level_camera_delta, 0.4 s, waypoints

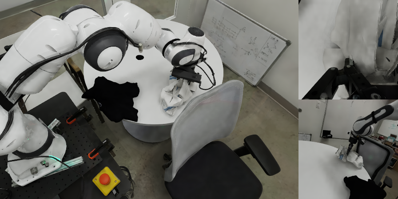R 188 849 647, 0 100 0, -94 0 34, 47. Camera 937, 0 85 53, 100 0 0

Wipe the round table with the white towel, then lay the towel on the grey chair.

R496498498499501500460
